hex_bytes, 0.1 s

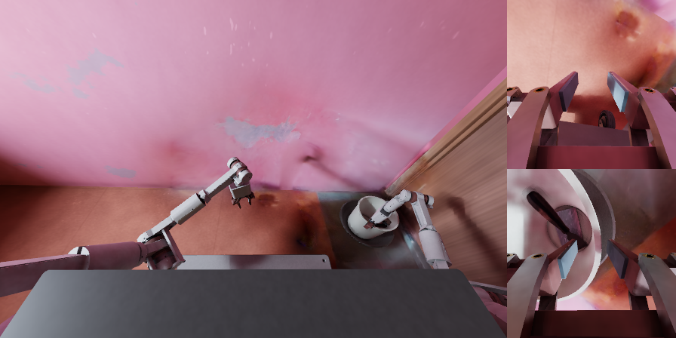R 629 924 377, 6 100 4, -76 7 -65, 45. L -48 772 416, 8 100 3, 95 -8 31, 45. Base. Camera 1106, 0 77 64, 100 1 0

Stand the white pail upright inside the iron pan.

7FA7D66758067F980269180080080080080080068B800800800
